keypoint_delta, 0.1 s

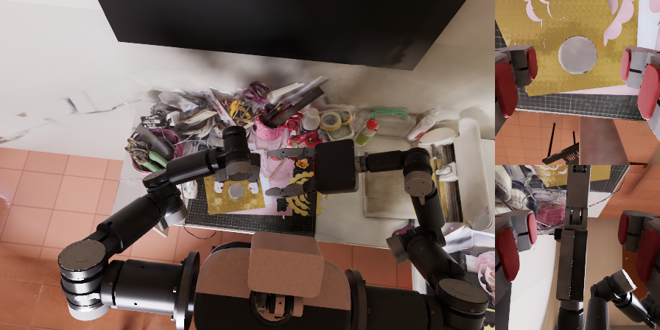R 86 1077 348, -86 50 5, -6 0 -100, 106. L -22 1234 348, 0 100 -5, 100 0 -5, 106. Camera 1296, 1 94 33, 100 -1 0

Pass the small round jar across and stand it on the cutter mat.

R500500500499500496500500504 L500504499479501500521501498
